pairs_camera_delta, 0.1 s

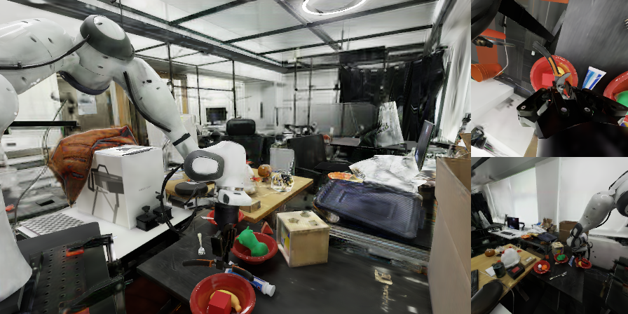R -38 302 652, -9 99 -10, 33 12 93, 27. Camera 547, -2 -98 -21

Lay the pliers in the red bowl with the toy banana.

position x=+15 y=+11 z=-16 rotation rx=-1.4 ry=+3.4 rz=+1.3 grip=-27
